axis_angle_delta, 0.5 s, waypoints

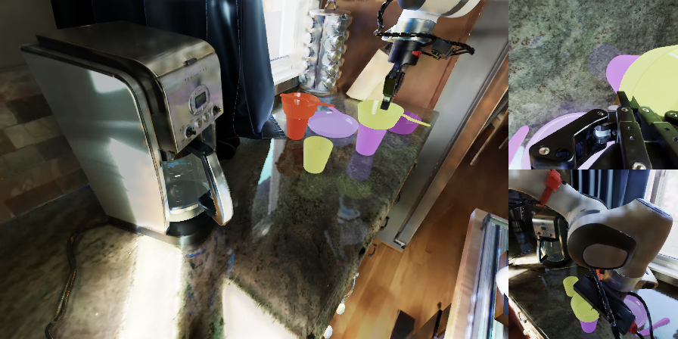R 433 -248 137, -4 25 -97, -2 97 25, 2. Camera 270 537 428, 52 -60 -61, -75 -66 1

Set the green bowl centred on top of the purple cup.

position: 0.4 0.1 -0.7; rotation: -0.04 -0.87 0.49 2.0; gripper: 0.0
